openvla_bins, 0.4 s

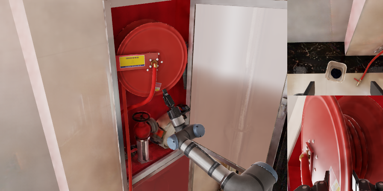R 120 -26 1422, -42 -90 -6, -14 0 99, 37. L -273 675 988, -25 65 72, 78 -30 54, 87. Camera 2069, -4 -90 -44

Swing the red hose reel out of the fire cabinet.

132 157 70 152 170 143 105 128 128 128 128 128 128 255
